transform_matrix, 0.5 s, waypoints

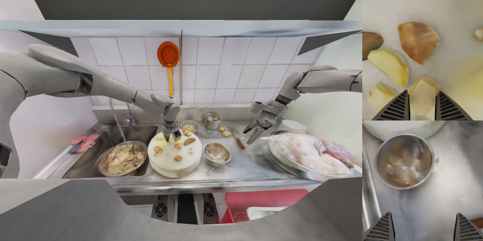R 225 -376 196, 3 31 -95, 94 -32 -8, 98. L 304 99 104, 35 8 -93, -51 85 -12, 41. Base. Camera -233 24 617, 84 0 -55, 0 -100 -1
right matrix: 0.326 0.945 0.029 0.225 0.896 -0.319 0.311 -0.376 0.302 -0.076 -0.950 0.196; gripper: 0.098
left matrix: -0.789 -0.507 0.347 0.304 -0.515 0.854 0.078 0.099 -0.336 -0.117 -0.935 0.104; gripper: 0.041
base: 0.000 0.000 0.000

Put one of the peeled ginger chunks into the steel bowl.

right matrix: 0.326 0.945 0.028 0.224 0.896 -0.318 0.310 -0.376 0.302 -0.076 -0.950 0.196; gripper: 0.099
left matrix: -0.786 -0.510 0.349 0.306 -0.517 0.852 0.081 0.100 -0.339 -0.118 -0.933 0.160; gripper: 0.000
